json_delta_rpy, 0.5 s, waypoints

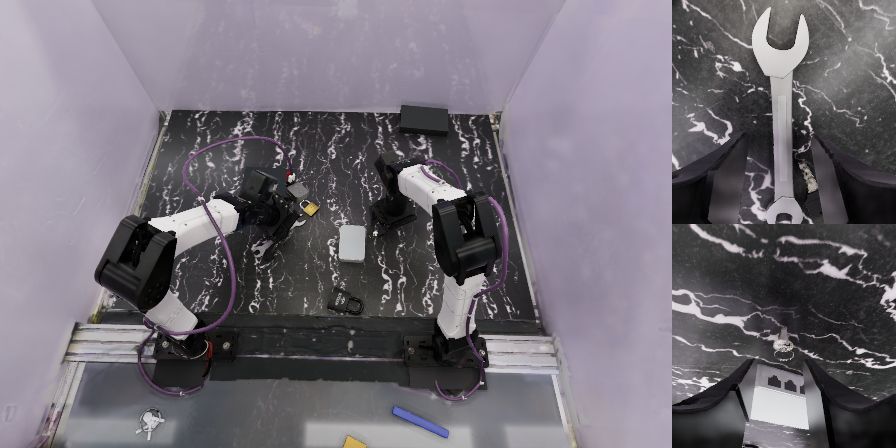R 324 -152 29, 1 0 -100, -89 -45 0, 35. L 313 124 32, 36 -37 -86, -72 -69 0, 47. Camera -130 -46 929, 46 1 -89, 2 -100 0

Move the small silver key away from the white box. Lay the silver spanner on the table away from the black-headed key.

{"right": {"position": {"x": -2.0, "y": -0.2, "z": -10.1}, "rotation": {"roll": 0.0, "pitch": 0.0, "yaw": 1.9}, "grip": 0.37}, "left": {"position": {"x": -5.3, "y": 2.5, "z": -17.0}, "rotation": {"roll": 0.1, "pitch": 0.7, "yaw": 0.1}, "grip": 0.50}}
